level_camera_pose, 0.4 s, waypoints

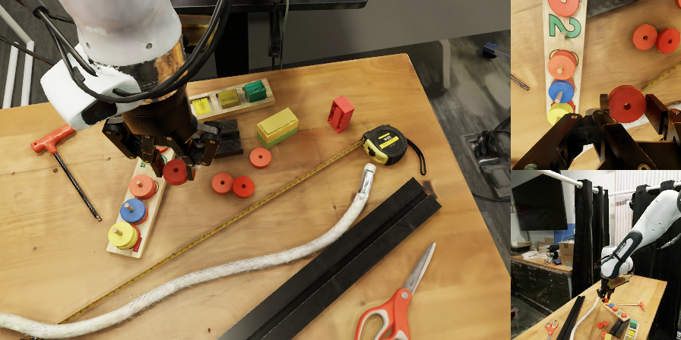R -105 471 243, 1 100 -10, 99 -2 -12, 36. Camera 601, 0 89 46, 100 0 0
R474618311501600490599498488036

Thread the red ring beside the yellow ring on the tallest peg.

R462623302504600492599495490000
